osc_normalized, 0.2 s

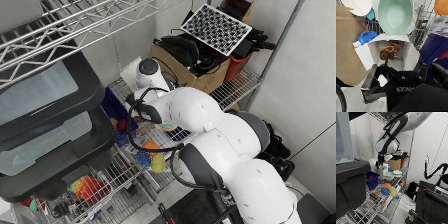R 797 -57 158, 32 -8 -94, -22 96 -15, 88. Camera 181 236 1098, 44 -30 -85, -56 -83 1

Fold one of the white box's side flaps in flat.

[0.028, -0.119, -0.002, 0.014, 0.002, -0.002, -1.00]
